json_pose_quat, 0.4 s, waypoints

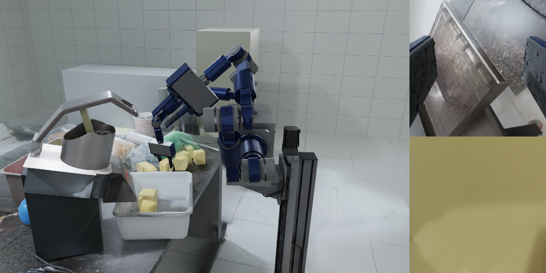R 519 -582 57, -11 -26 -96, -93 37 1, 65. L 352 357 651, 74 12 -66, -57 -38 -72, 52. Base. Head -24 42. Camera 145 1434 985, 6 -94 -34, -100 -7 0
{"right": {"position": [0.519, -0.582, 0.057], "rotation": [0.120, 0.557, -0.818, 0.078], "gripper": 0.065}, "left": {"position": [0.352, 0.357, 0.651], "rotation": [0.276, -0.771, 0.484, -0.310], "gripper": 0.052}, "base": [0.000, 0.000, 0.000], "head": [-0.418, 0.732]}

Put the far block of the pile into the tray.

{"right": {"position": [0.520, -0.583, 0.057], "rotation": [0.121, 0.558, -0.817, 0.078], "gripper": 0.050}, "left": {"position": [0.352, 0.357, 0.652], "rotation": [0.272, -0.772, 0.485, -0.307]}, "head": [-0.413, 0.731]}
